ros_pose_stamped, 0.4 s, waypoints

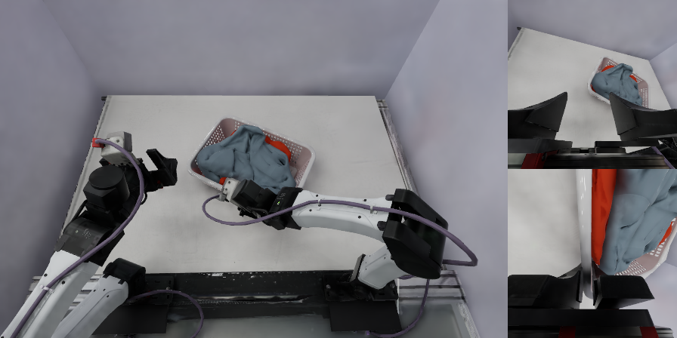R 220 -46 81, 54 20 -82, 81 -39 44, 13. L 262 230 249, 96 -13 -26, -5 -95 31, 88. Camera -124 5 858, 52 -3 -85, -2 -100 2
right_pose: {position: {x: 0.2198, y: -0.0455, z: 0.0810}, orientation: {x: 0.781, y: 0.546, z: 0.293, w: 0.075}}
right_gripper: {position: 0.0126}
left_pose: {position: {x: 0.2621, y: 0.2299, z: 0.2493}, orientation: {x: 0.788, y: 0.077, z: 0.594, w: 0.141}}
left_gripper: {position: 0.0880}

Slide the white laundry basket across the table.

right_pose: {position: {x: 0.2043, y: -0.0424, z: 0.0842}, orientation: {x: 0.759, y: 0.582, z: 0.288, w: 0.055}}
right_gripper: {position: 0.0000}
left_pose: {position: {x: 0.2622, y: 0.2299, z: 0.2494}, orientation: {x: 0.788, y: 0.077, z: 0.594, w: 0.141}}
